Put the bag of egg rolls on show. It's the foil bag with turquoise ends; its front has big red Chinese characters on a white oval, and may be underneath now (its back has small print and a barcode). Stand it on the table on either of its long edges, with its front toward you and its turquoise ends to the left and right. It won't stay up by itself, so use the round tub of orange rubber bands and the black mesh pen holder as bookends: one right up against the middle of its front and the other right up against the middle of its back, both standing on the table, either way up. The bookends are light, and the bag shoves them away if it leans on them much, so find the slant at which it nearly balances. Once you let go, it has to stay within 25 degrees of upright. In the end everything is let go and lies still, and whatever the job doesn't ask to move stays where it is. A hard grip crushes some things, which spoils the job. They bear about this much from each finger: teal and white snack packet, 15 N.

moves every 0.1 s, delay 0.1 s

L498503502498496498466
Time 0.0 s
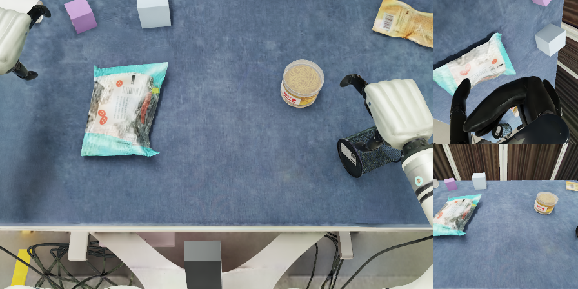C566 R558672338442579521475458587096e614604269 L422667370548582532526452584096e388597282

L496505504496493496466
L497508505493490492487
L497509506492487491500
L497510506491486491500
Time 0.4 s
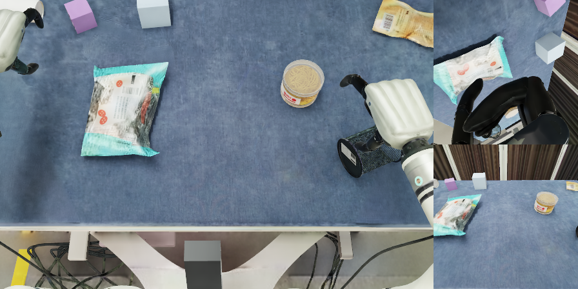C566 R558672338442579521475458587096e614604269 L419669371549581533512457589063e389597283

L498511505491486490500
L498511504491486490500
L498511503491486490500
L499511502491486491500
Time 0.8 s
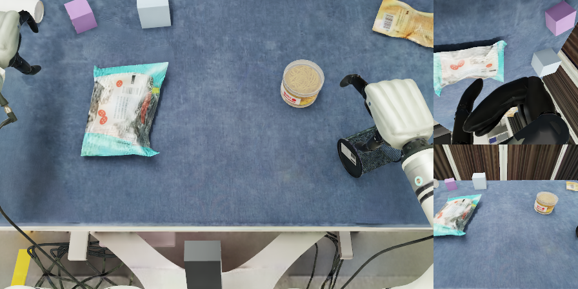C566 R558672338442579521475458587096e614604269 L417673373552579533491467594063e390597286

L500512501491486491500
L501511500492486490500
L500511500492486490500
L501512499492486491500
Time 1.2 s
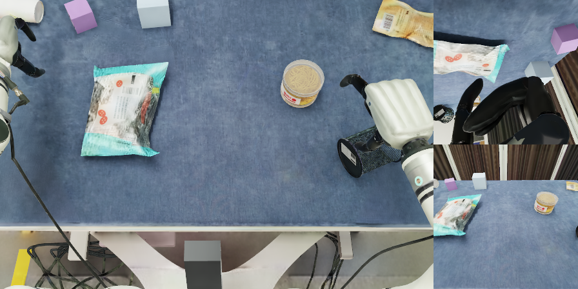C566 R558672338442579521475458587096e614604269 L416679373556576534465484592063e394597291

L502511499492486491500
L503511497491486491500
L503511497491486491500
L504511497492486491500
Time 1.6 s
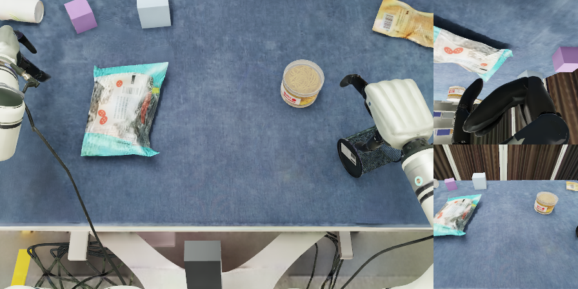C566 R558672338442579521475458587096e614604269 L416684372558573536446501584063e397596296

L505511496492486491500
L506510495491486491500
L507510495491486491500
L508509495492486491500
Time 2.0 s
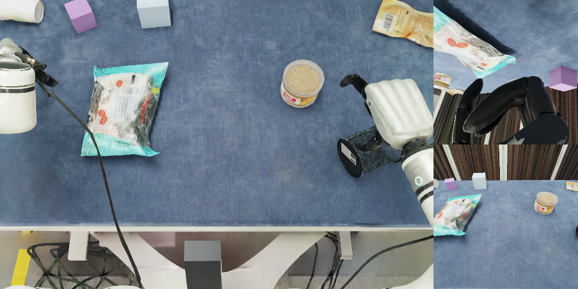C566 R558672338442579521475458587096e614604269 L417689369559570539431519570063e401596300

L509510493492486491500
L510509493491485491500
L511509493491485491500
L513508494492486491500
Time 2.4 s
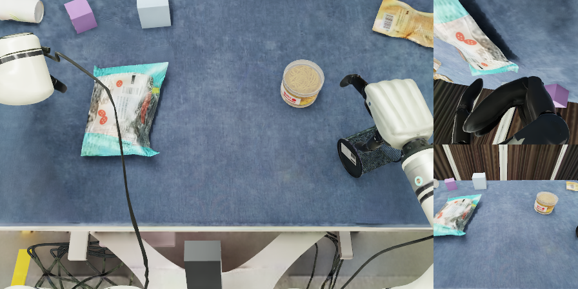C566 R558672338442579521475458587096e614604269 L420693366559568543422536551063e405597303

L513508493491486491500
L514507493491486491500
L514506493492486491500
L510504496495491495500
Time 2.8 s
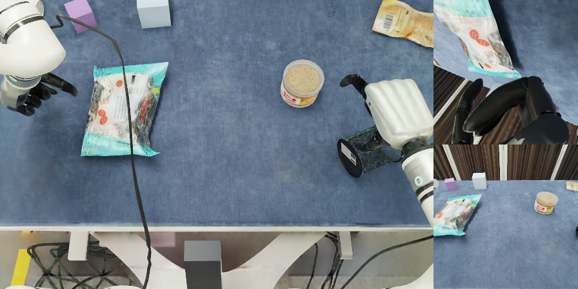C566 R558672338442579521475458587096e614604269 L425696363559566546419551529063e410599306

L509503497496493496500
L510503496495493495500
L510503496495493495500
L508502497496494496500
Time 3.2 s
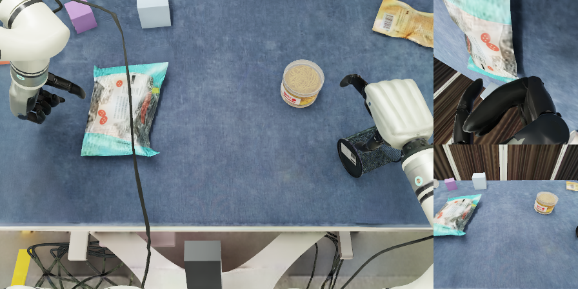C566 R558672338442579521475458587096e614604269 L428697361558566548421559516063e413601307

L507501497497494497500
L507501497497494497500
L508502498496495496500
L507502498497496497500
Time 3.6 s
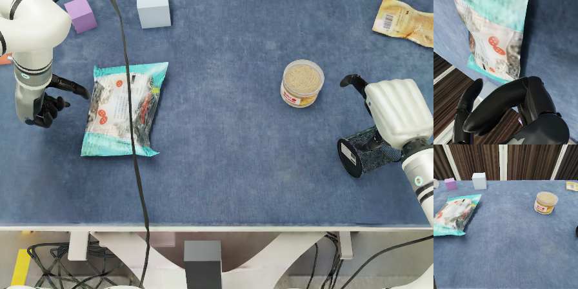C566 R558672338442579521475458587096e614604269 L431698360557565550423563507063e415603308

L505501499499497499500
L503500499
hold
hold
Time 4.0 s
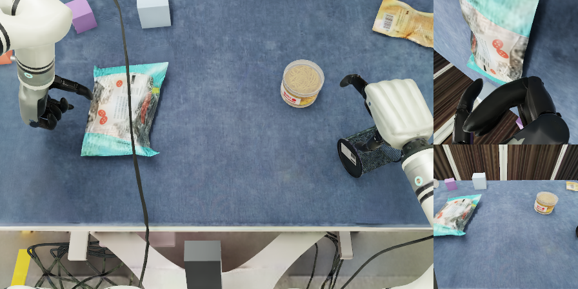C566 R558672338442579521475458587096e614604269 L432698360557565551423564503063e417604309

hold
L504510501
L506521501499501499500
L509526500
L509525501
L513517500
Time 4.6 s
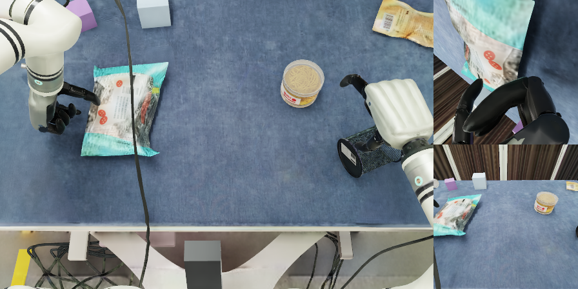C566 R558672338442579521475458587096e614604269 L435706360557565550424565503063e420608309

L514509499
L516503499
L517501499
L517501499
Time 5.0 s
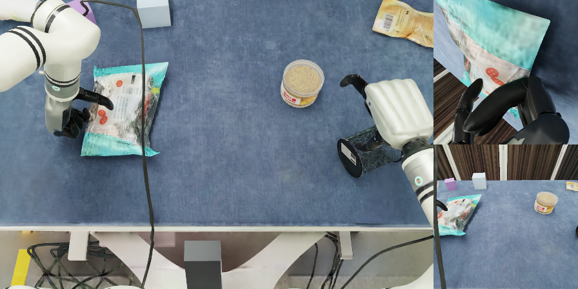C566 R558672338442579521475458587096e614604269 L440709360557565550424565503063e425611310

L517501499
L511496499500501497495
L506492500500501494495
L503490501500500492491
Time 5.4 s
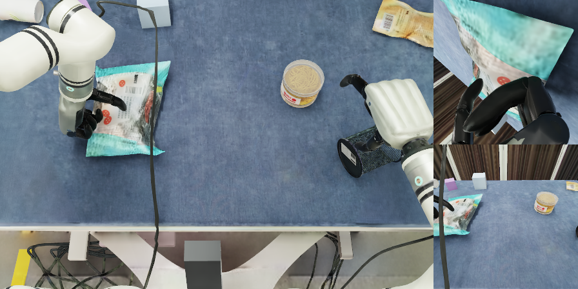C566 R558672338442579521475458587096e614604269 L447709360560564549426567503062e426611311

L504489501500500491492
L506488501500499490491
L506488501500499490493
L506490501500499491491
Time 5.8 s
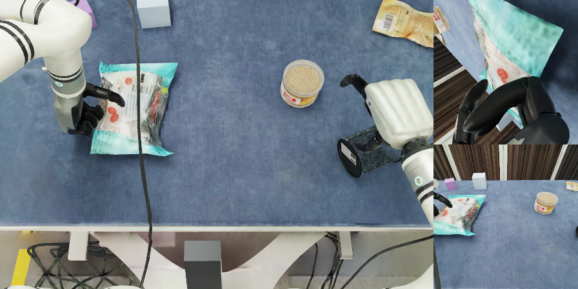C566 R558672338442579521475458587096e614604269 L449704360568556548435576503047e421610309

L505492502500499492494
L505493501500500494491
L504494502500499495493
L503496501500500496491
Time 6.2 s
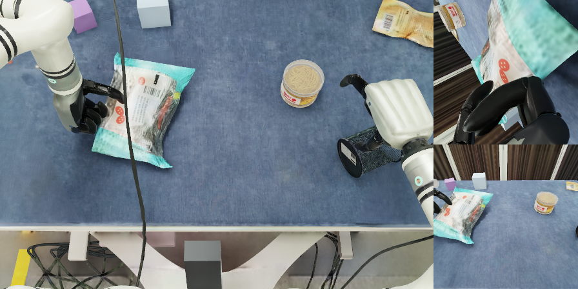C566 R558672338442579521475458587096e614604269 L452701360573549548443582503032e418609308

L502497501500500497494
L502497501500499498491
L503497502500499498494
L502498501
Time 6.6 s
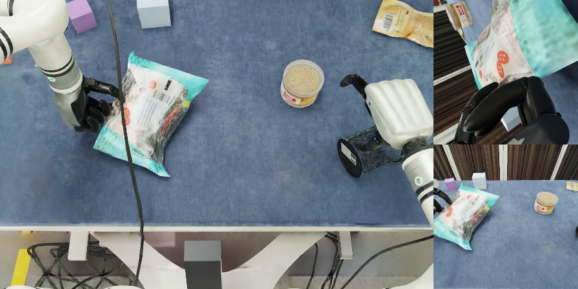C566 R558672338442579521475458587096e614604269 L453700360575546548447585503018e417609308

L501498500
L501498500
hold
hold
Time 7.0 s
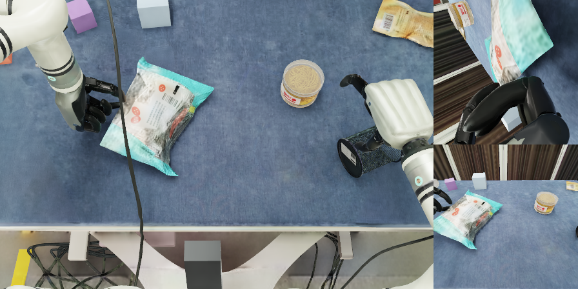C566 R558672338442579521475458587096e614604269 L454699360575545548447585502016e417609308

hold
L501503500500502501505
L501507499500504502505
L502512498499508504510
L503514498499511505509
L503509499499507503505
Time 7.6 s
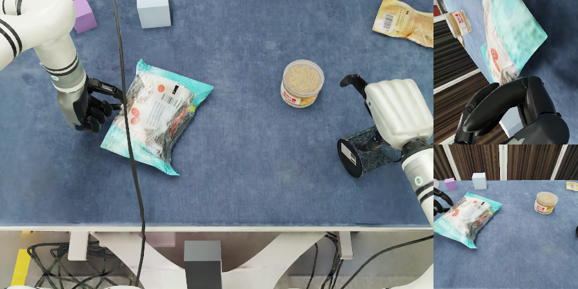C566 R558672338442579521475458587096e614604269 L454702360577548542445583507018e421610309

L503509498499507504513
L502510498500508506513
L504509497500508506509
L503507497500508508520
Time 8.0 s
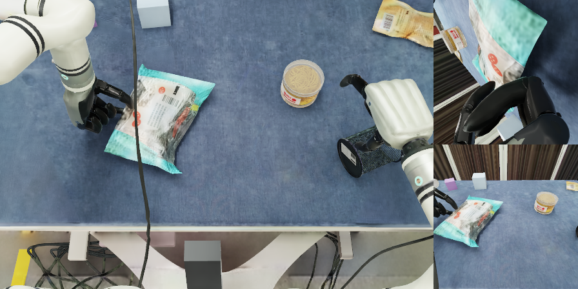C566 R558672338442579521475458587096e614604269 L456705359578553533440579512029e427611311

L504506497501509510519
L504505497501507507512
L503504497501506508517
L502504497501506510516
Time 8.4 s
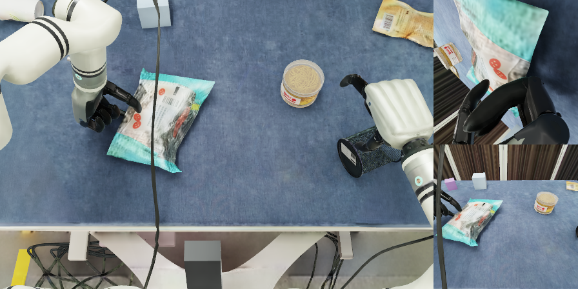C566 R558672338442579521475458587096e614604269 L457707359574562526433572520048e432611312

L503503497501506508509
L500503498501504505500
L499502498500502503500
L500501498
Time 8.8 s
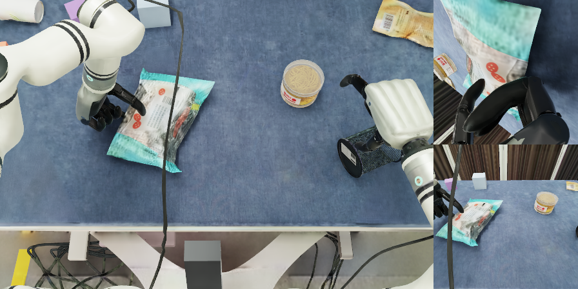C566 R558672338442579521475458587096e614604269 L457708358570568523428565525057e436611313

hold
hold
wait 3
L503504498500499500500
L507506495501497500500
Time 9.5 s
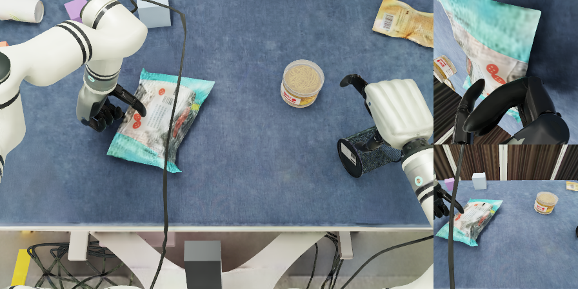C566 R558672338442579521475458587096e614604269 L458708358569568523428565525057e437611313

L514504494
L517502492
L513498495498501497495
L508495498497501494495
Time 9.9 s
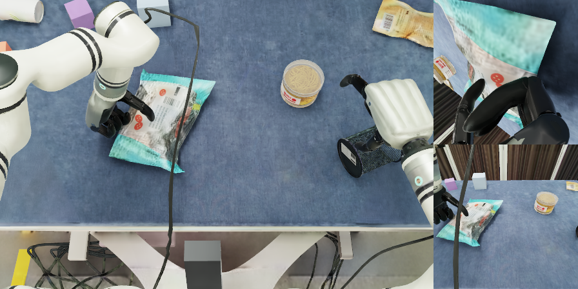C566 R558672338442579521475458587096e614604269 L462710355569568525428565523057e438612313

L504491501498499492491
L504490501498499491491
L506490500497499490491
L507490500497499490491
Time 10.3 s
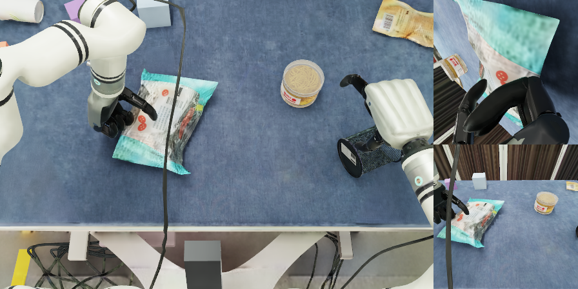C566 R558672338442579521475458587096e614604269 L465707354576561521435573521050e435611313

L506491501498499492491
L506492501499499492491
L506496501499499494491
L505498501499499496491
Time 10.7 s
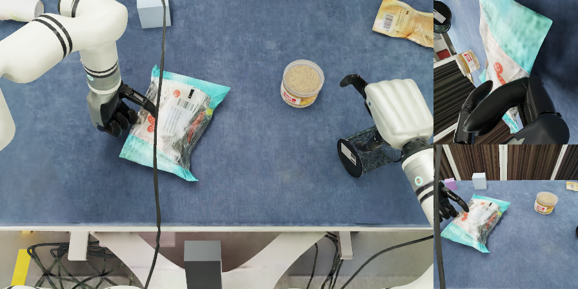C566 R558672338442579521475458587096e614604269 L467704354582553520444581518033e432611312

L506499500500500498491
L507499500500500499491
L506500500500500500491
L506500500500500500493
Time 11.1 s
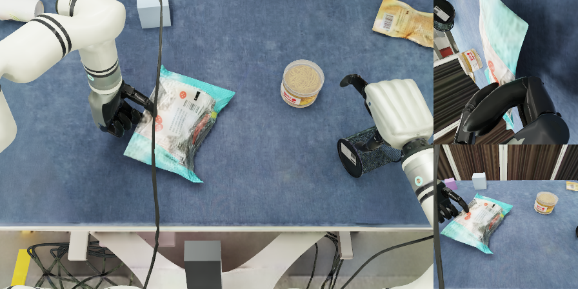C566 R558672338442579521475458587096e614604269 L469704354583552520445582517016e432611312

L505499499500500499495
L503497500500500500495
L502494500
L501491501
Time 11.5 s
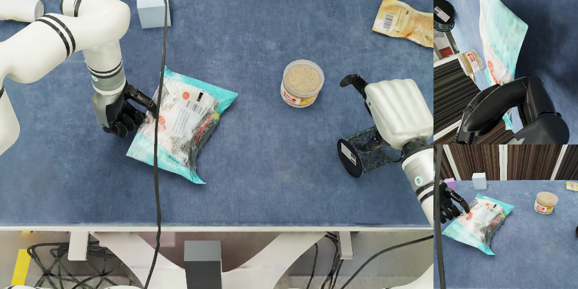C566 R558672338442579521475458587096e614604269 L470703354583552520445582517010e433611312

L501493501501501499505
L500497501
L499499502
L500499502
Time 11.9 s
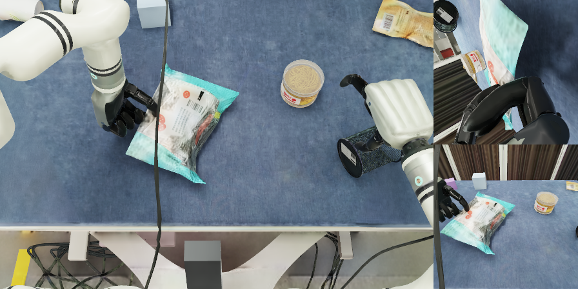C566 R558672338442579521475458587096e614604269 L470702353584551519445582518010e432610312

L501499502
L501499502
hold
hold
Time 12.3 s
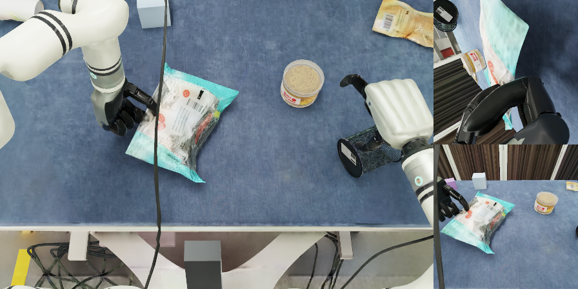C566 R558672338442579521475458587096e614604269 L470702354584551520446582518010e431610312

hold
R502505500499500496500 L494496500501501504500
R503509499499500491500 L487492499503503508500
R503514498498501487500 L478489498505507513500
R504516498497501485500 L472489497505508516500
R505516498496502485500 L469489497506509516500
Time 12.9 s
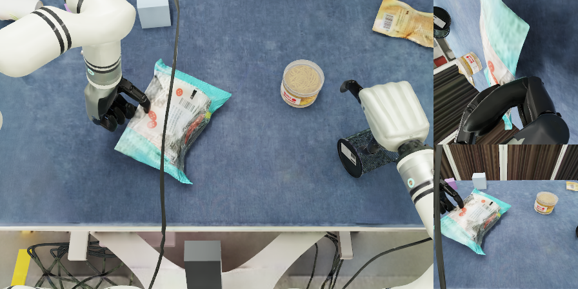C566 R560676338456588520468464588096e613606270 L465698354578560518437573525010e429607313

R506516498497502484500 L471488498507510515500
R506515498497502484500 L472489498507511515500
R506513497497501484500 L472490497507512515500
R507511497497501485500 L474490498507512513500
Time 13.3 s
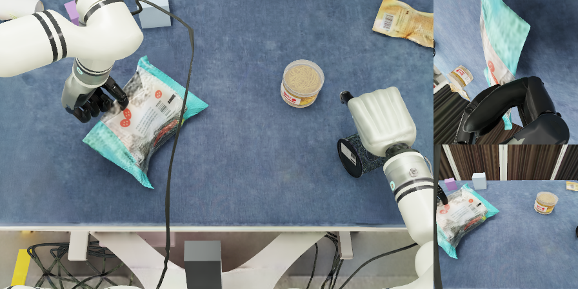C566 R563683337480597516462477590096e611611274 L454693353566574515428556542010e426601313

R507510496496502484500 L474490499507512513500
R507509495496502484500 L476490499508512512500
R506507495496502485500 L478491499509513511500
R507504495497502486500 L480491499509513511500
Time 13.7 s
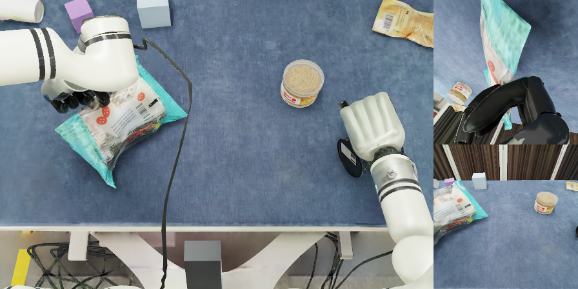C566 R566687335506599511460492591096e607616277 L446689353555582513429538560010e422597312

R505502496497502489500 L481491500509513511500
R503501498498501494500 L484492500509514510500
L484493500509514509500
L487494499510514508500
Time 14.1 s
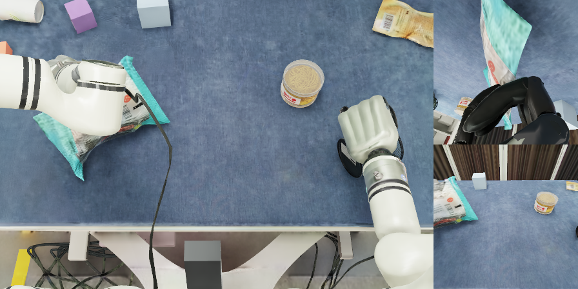C566 R568688334519598508461500592096e604620280 L439685353546587515439519577010e419596311

L489494499510514508500
L491495498510514508500
L493496498511514507500
L495498495510514506500
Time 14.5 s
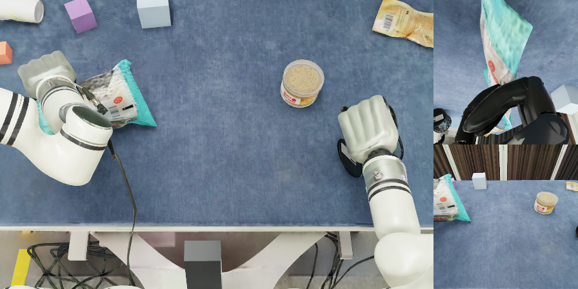C566 R568688334519598508461500592096e604620280 L436682354541589521455500589010e416597310

L497499494510515505500
L499501494510515504500
L500502493510514504500
L501502492510513503500
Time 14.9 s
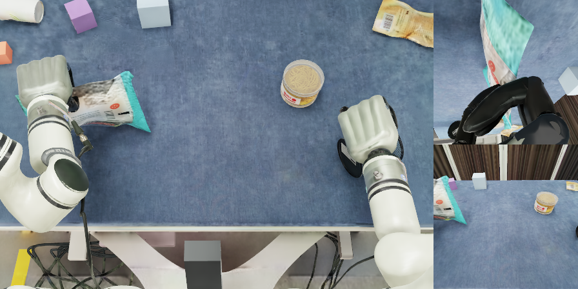C566 R568688334519598508461500592096e604620280 L435682353540588526475483595010e414602308

L502503491509512502500
L501503493507510501500
L502502493506509501500
L502502493506509501500
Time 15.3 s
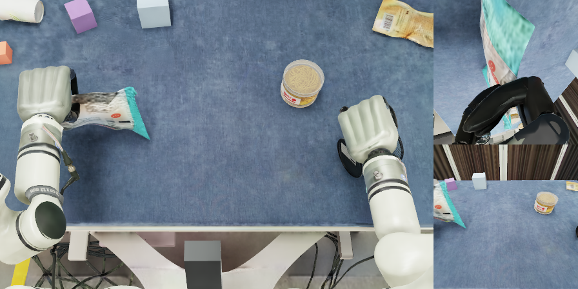C566 R568688334519598508461500592096e604620280 L437682350543585530491471595010e413608306

L502502494504506501500
L500502497502502501500
Le495504495
Le494502495
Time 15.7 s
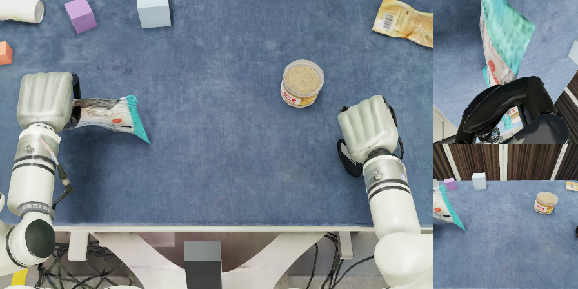C566 R568688334519598508461500592096e604620280 L437683349544584531498466594010e412611304

hold
hold
hold
hold
